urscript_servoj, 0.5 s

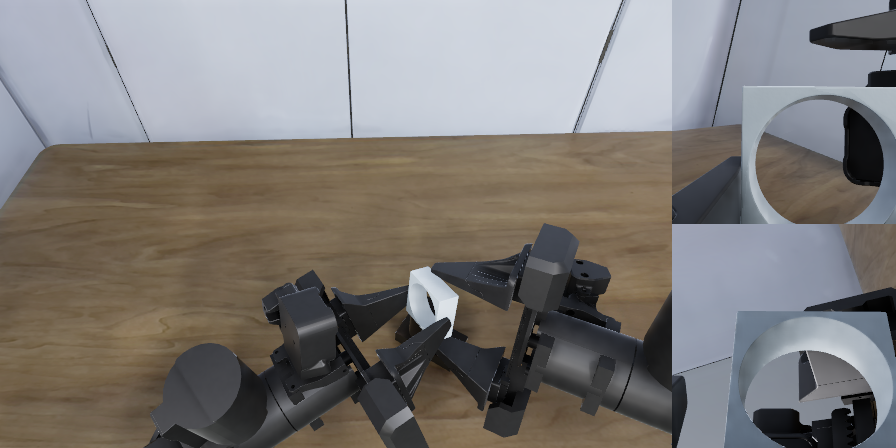R joints 49 39 30 3 -14 105, 164 5 183, 45 89 -9, -30 5 -95, 74. L joints -48 32 13 28 10 -16, 165 21 176, 52 -84 17, -84 -47 25, 42. Camera -65 62 556, 66 8 -75, 5 -100 -6
servoj([0.8577, 0.6764, 0.5306, 0.0544, -0.2392, 1.8405]) # right
rq_move(37) # right
servoj([-0.8461, 0.5519, 0.2341, 0.4947, 0.1735, -0.2860]) # left
rq_move(130) # left

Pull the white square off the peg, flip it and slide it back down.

servoj([0.8588, 0.6851, 0.5334, 0.0620, -0.2385, 1.8405]) # right
rq_move(205) # right
servoj([-0.8469, 0.5498, 0.2347, 0.5045, 0.1747, -0.2925]) # left
rq_move(255) # left
